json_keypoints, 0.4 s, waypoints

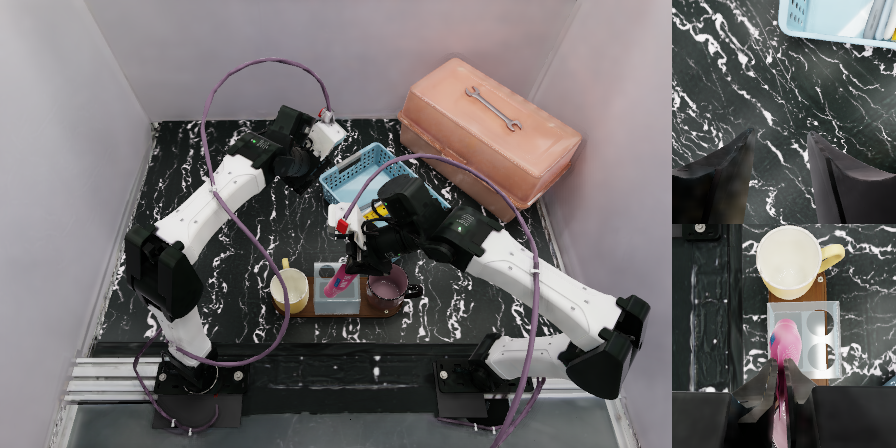R 154 -11 241, 0 79 -61, 100 -1 -2, 6. L 391 92 209, 57 -26 -78, -68 -68 -27, 38. Camera -170 15 943, 51 0 -86, 0 -100 0
{"right": {"points": [153.5, -105.8, 314.0, 140.5, -10.5, 241.1, 166.9, -10.9, 240.6]}, "left": {"points": [322.6, 123.8, 302.4, 371.1, 72.3, 201.2, 410.9, 112.1, 216.9]}}

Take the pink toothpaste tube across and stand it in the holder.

{"right": {"points": [154.7, -108.3, 304.2, 145.2, -12.6, 231.7, 165.3, -12.9, 231.4]}, "left": {"points": [322.5, 123.5, 302.2, 371.0, 72.0, 200.9, 410.9, 111.9, 216.7]}}
